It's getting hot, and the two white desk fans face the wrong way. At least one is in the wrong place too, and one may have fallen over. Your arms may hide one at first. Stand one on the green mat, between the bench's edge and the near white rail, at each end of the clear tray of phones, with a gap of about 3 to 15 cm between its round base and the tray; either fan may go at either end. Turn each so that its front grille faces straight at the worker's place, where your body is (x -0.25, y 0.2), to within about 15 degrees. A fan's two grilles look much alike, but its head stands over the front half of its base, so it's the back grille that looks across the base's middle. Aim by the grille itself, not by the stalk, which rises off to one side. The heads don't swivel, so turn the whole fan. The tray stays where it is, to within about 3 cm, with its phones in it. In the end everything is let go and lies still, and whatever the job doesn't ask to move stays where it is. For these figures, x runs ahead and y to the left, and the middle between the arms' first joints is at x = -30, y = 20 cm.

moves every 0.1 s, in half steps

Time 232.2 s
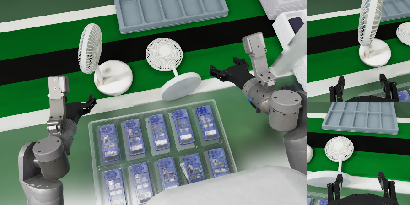C567 R552667358470553579593500536072e605663240 L445676331496558581600498506072e442665204

R485516515492502500470 L501504506506506499489
R467530532486504499470 L500510512511512496489
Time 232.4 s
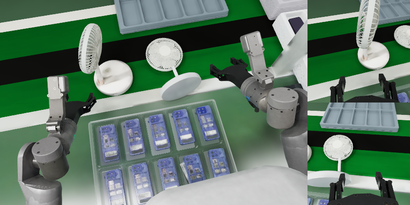C567 R551670359472557577594500534054e602664243 L446675332500555584600497502066e441664203

R450532543482504500480 L496524511511512498492
R449532547480502500500 L493526515511512498500
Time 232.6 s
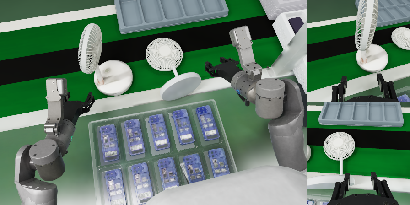C567 R546674363473562573594503533043e597665250 L445677334504551586600496498062e437662201

R449530547482500500500e490484590 L496528518509512496500e466478489
R458534546477500493500 L493534525511514494500
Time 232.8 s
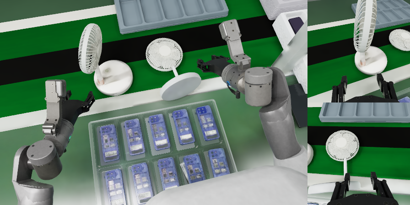C567 R541678367472568568594506532043e596663259 L445679337510546588600494492062e434660200

R458538544471498492500 L496538530513516495500
R474522536481498492500 L494530521509510498500
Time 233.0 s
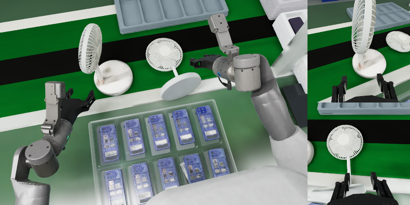C567 R537681371474575561594507532043e596659269 L445682339515542589599493487062e431658201

R478522528479498492500 L494530527511512494500
R467536522471496492500 L496534538516518491500
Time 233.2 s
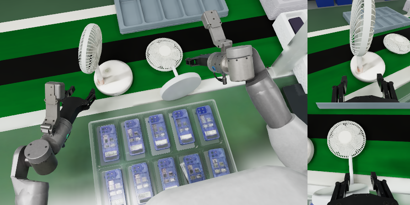C567 R534685372474581553594509533043e596655276 L445684343521536591598491481062e430658202

R472538527468496489500 L491548543516518491500
R473540521466494489500e487426591 L492544547516518491500
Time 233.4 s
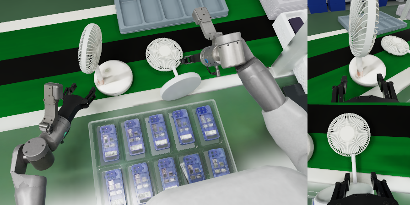C567 R530690374475588541594511533043e594649285 L445689347529530591596489473062e430659207

R483540515470494488500e487424583 L496542548514518491500
R491536512474496488500 L497534544512516490500
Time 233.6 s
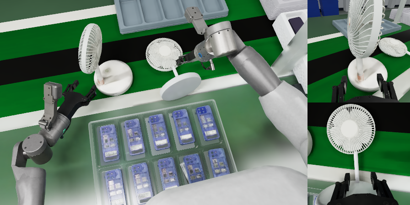C567 R528694375478593530593511534043e592642293 L445692351536524590593487466062e430659213

R494528509481498492500 L499526535507510493500
R491522504487498495500 L500518529505506495500
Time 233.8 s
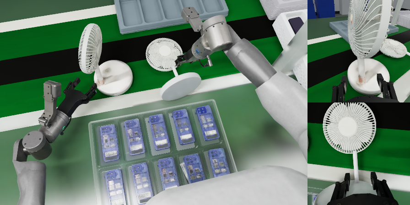C567 R527697375480595524593511534043e590638297 L444695354539521590592486463062e431660218

R490522498489498496500e487468524 L505510524505506495500
R495522497491498496500 L506508522505506497500
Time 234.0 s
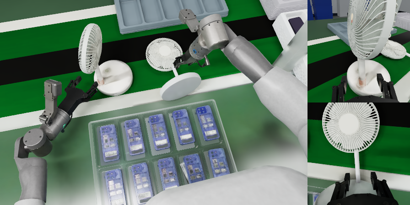C567 R526699375481596520593512534043e589635299 L445696357542518589591485461062e432660221

R496516499493498496500 L505506517505504497500
R496514499495500497500 L503506513503504496500
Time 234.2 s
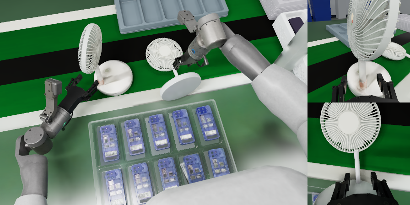C567 R526701375482597518593511534043e587634300 L445697358543517589590485459062e432660224

R496512499494500499500 L506506511
R495514497494498499500e496470518 L503504513502502498500
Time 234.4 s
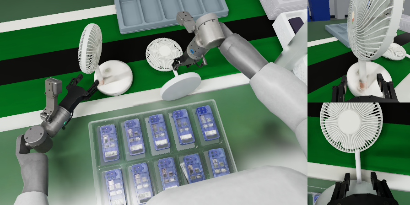C567 R525703374481597515593513534043e586632301 L445697359544516588589484458062e433660225

R498514500495498497500e496468520 L505504513505504497500
R507510506 L504506511
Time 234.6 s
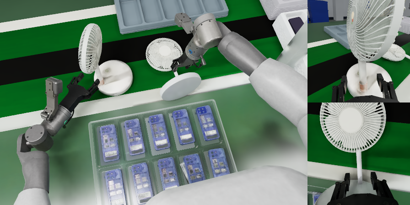C567 R525704374482597514593512535043e586630303 L446698360545514588589484457062e433660227

R504504503 L503502507
hold
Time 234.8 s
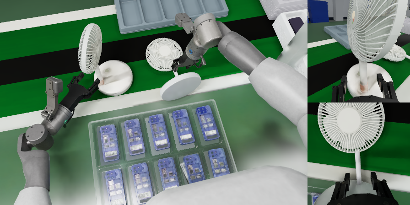C567 R525704374483598514593512535043e586629303 L446698361545514588589484457062e433660228

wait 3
R491528504501500496500 L516502524
R486556509504500491500 L529502547
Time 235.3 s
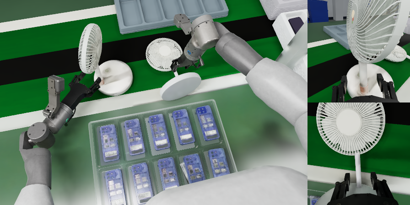C567 R524706375483598515593511535043e584629303 L447698362545514588589484457062e434660230

R489548504504500493500 L526498542
R493544505 L521500539500500500483
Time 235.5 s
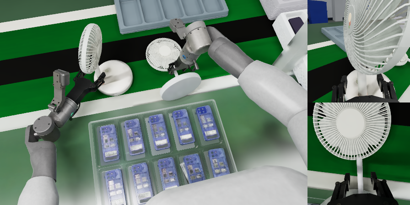C567 R522712376486598516593508535043e579630303 L450698368546514588589484456059e437660235

R496552507e462486506 L520506543500500500483
R497544504e464484507 L521502539500500500489
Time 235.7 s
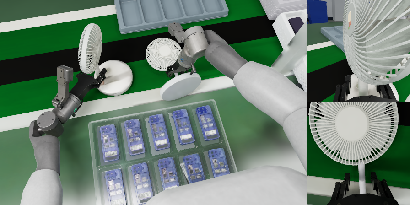C567 R521718376485598516593508535043e576629303 L453699372546514588589484456047e438659240

R506526509 L515502528
R503512507500500498460 L505502513500500500460
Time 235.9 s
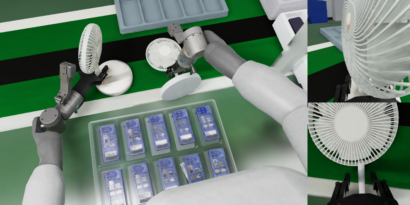C567 R521718376486598516593508535036e575628304 L454699374546514588589484456040e439659242

R500500500500500500460 L500500500500500500460
R500500500500500500471 L500500500500500500466
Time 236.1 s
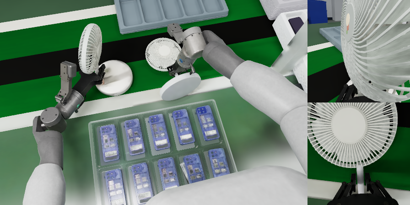C567 R521718376487598516593507535019e574628304 L454699374546514588589484456019e439659242

R496504497497498504483 L500500500500500500482
R498502500500500502483 L500500500500500500482
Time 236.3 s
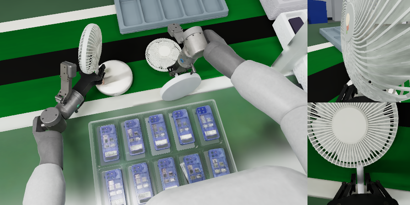C567 R521719376486598515593508536019e574628304 L454699374546514588588484456019e439659242

R498502500500500500483 L500502500500500500482
hold
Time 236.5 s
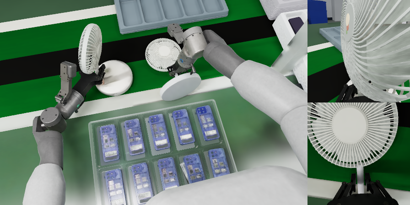C567 R521719376486598515593508536019e574628304 L454699374546514588588484456019e439659242

hold
hold
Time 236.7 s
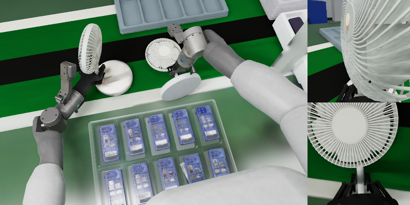C567 R521719376486598515593508536018e574628304 L454699374546514588588484456019e439659242

hold
R498484498 L500484500
R498468498 L500466500
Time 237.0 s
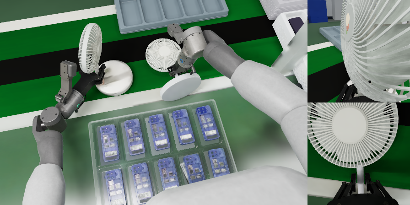C567 R521717375487598515593507536018e575628304 L454698374546516587589484456019e439659242

R495434503 L500432500
R497410505 L497400504
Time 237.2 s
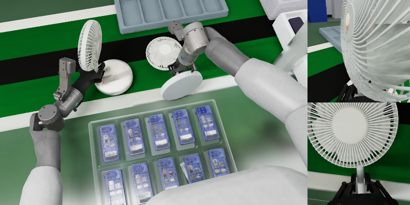C567 R522711375487598514593507535019e578627304 L455692374546517587589483457019e437659239

R494432509 L497422504506500499490
R494470509e513486507 L498464502
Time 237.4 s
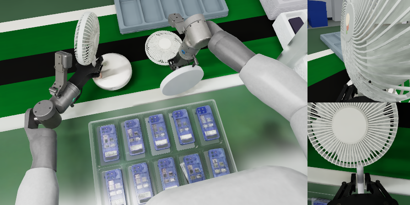C567 R521706375486598515593508536019e580626305 L455686374546515587589484456019e436659238

R498494502e507490506 L498492500
R501494506 L498490502
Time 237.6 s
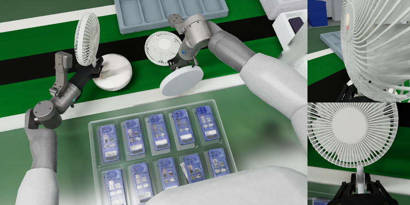C567 R521706375486598515593508536019e580625305 L455687374546515587589484456019e436659238

R501492504 L498490502
R499492504 L498490502
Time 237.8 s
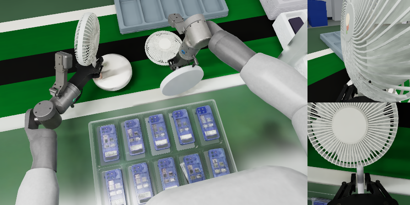C567 R521706375486598515593508536019e580625305 L455687374546515587589484456019e436659238

R499494504 L498490502
R498496502 L498492502
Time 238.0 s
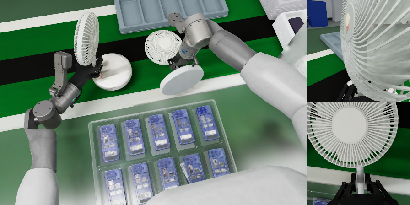C567 R521705376486598515593508536019e580625305 L454686374546515588589484456019e436659238

L500494502
hold
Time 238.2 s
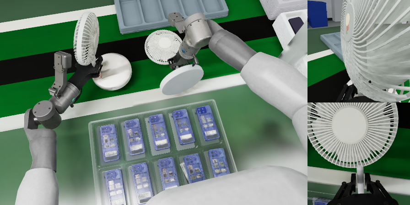C567 R521705376486598515593508536019e581625305 L454686374546515588588484456019e436659237

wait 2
R506478499511498504490 L488490489500490500490
R511454498521496508490 L476484479500480500490
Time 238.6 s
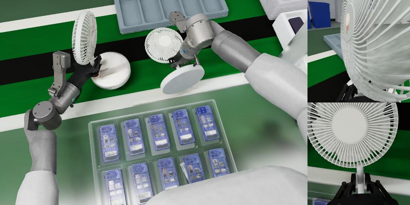C567 R522702376484597520593508537019e586626305 L452684374541514590591484461019e436660235

R525448489528492512490 L465490460500472500490
R532452482532490513490 L461496451500468500490
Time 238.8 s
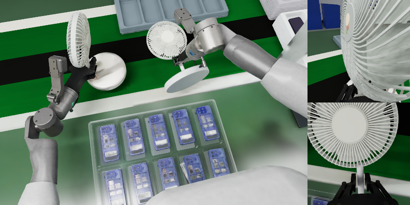C567 R524696376479593530591507540019e597626302 L448682370531514594595485471019e437662228

R548462477534490513490e625490457 L458498444500466500490
R550468474534490515490e621484447 L455496442498464500490
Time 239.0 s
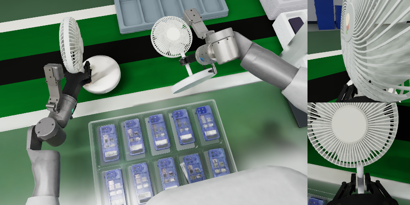C567 R529691374473587541590507544018e610626297 L443681365518514597598485484019e438664220

R559476471532488515490 L455500440498464500490
R560482467532490515490 L459500440500464500490
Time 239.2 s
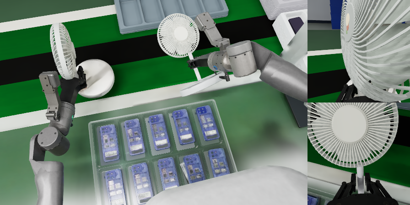C567 R535688372466579551587506548018e620624291 L437681359505514599599485498019e441665213

R539494478519494508490 L478504461500480500490
R540496474516494510490 L479502461500480500490
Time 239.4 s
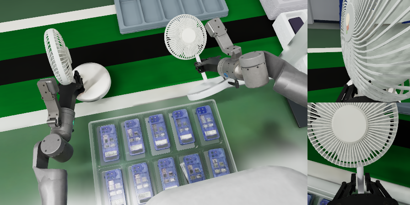C567 R539687370462574555586506551018e628622286 L435681355497514599599484505019e444666209

R548482475527492516490 L461500451500470500490
R547496479517496508490 L475502464500480500490
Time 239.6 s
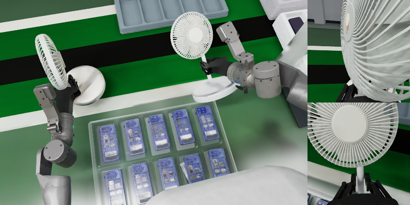C567 R544685369458567561585505553019e634620280 L431681351487514598598484515019e446666205

R544502474514494509490 L477504463498480500490
R546486475525490517490 L465502452500470502490
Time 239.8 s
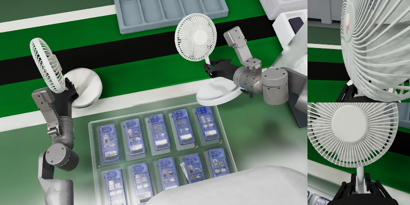C567 R547683367452560564583506556019e637617276 L428680347479514597596485523019e448667203

R551500480517496508490 L477504463500478500490
R550504476514496509490 L479508463498478500490
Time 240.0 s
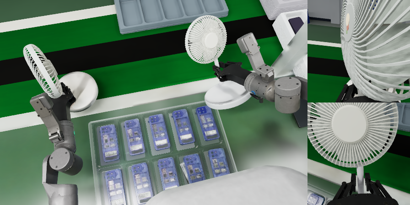C567 R552683365449554567582505558018e641614271 L425681343471514595594484531019e452667200

R550488474525492517490 L467504454500470500490
R553502478516496510490 L477504465500480500490
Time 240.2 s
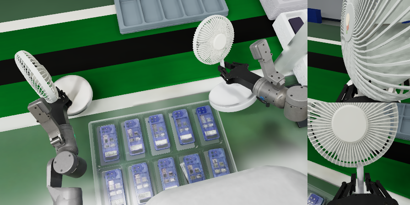C567 R557681363445545570580505560018e644612267 L421681339462514591590484540019e455667199

R554510476514496509490 L479506463500480500490
R556494475523492517490 L467506452498470502490
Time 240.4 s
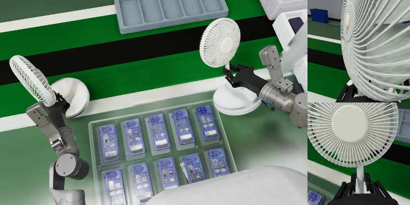C567 R561680361440536571578505563019e645610265 L418681335454514588586484548019e458668197

R555506481516496510490 L477508463498478500490
R557512479516496510490 L481508465500480500490
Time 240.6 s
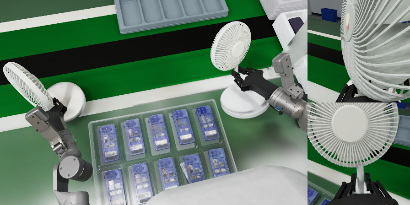C567 R567680359438529573577504564019e646609263 L416682332447514583582484555019e461668196

R559502473523492517490 L469508453500470502490
R555512481516496511490 L477510463498478502490
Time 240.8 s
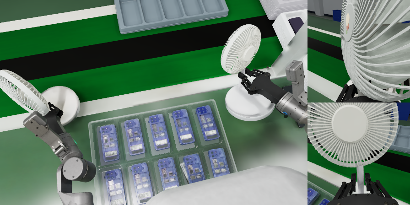C567 R572680357434520573575503566019e646610262 L412682327439514578576484563019e464668196

R555518479514498511490 L481512465500480500490e501498496
R556512475521494519490 L473512454500472500490e498500498
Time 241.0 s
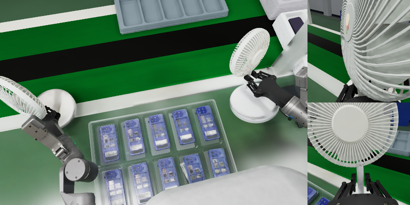C567 R577679355432510573573503568019e646612262 L409683323432514572570483570019e464668196

R552522478516496513490 L483514466498480502490
R545538481512496509490e486554491 L486518470498482502490
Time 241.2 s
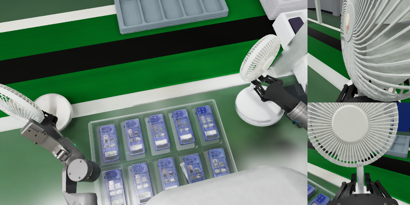C567 R582682353430503572572503570019e644616262 L407684319426514566564484575019e465668196

R545544479512496511490e478572489 L479522461498476502490
R555548481510500510490 L479522463498478500490e495502505
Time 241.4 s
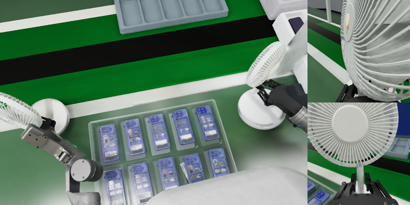C567 R587686351429497570570503571019e642623261 L404687315421515559557484580019e466668197

R535548487507500506490 L480526467500482502490e481500504
R517544495 L485528472499486504490
